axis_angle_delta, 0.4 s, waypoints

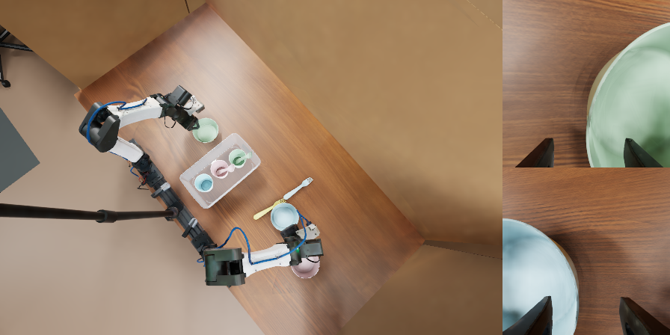R 325 -393 65, 37 15 -92, -13 -97 -21, 44. L 288 256 47, 27 -19 -94, 12 -97 23, 43. Camera 204 -263 1168, 14 17 -98, 77 -64 0

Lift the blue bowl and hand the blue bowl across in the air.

right position: 0.7 0.8 -2.3; rotation: 0.40 0.84 0.36 1.1; gripper: 4.4
left position: 0.3 -2.0 8.8; rotation: 0.30 -0.95 0.09 4.4; gripper: 4.4
